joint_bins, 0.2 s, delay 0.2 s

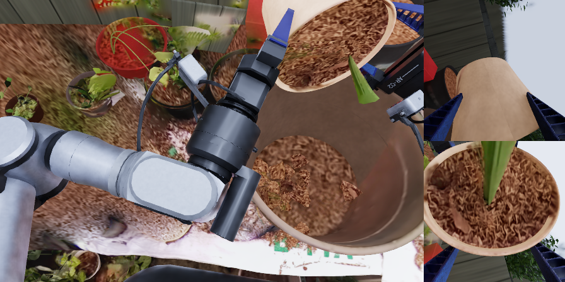R joints -55 -65 27 -60 11 -63 -85, 554 -210 456, 38 91 19, -2 -19 98, 103. L joints -87 39 -68 -120 -16 84 -76, 508 -66 475, 94 -27 21, -26 -15 95, 103. Camera 143 -15 812, 44 6 -90, 13 -99 0

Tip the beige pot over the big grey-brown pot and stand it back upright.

128 131 127 130 128 126 124 255 129 128 125 128 121 129 128 255
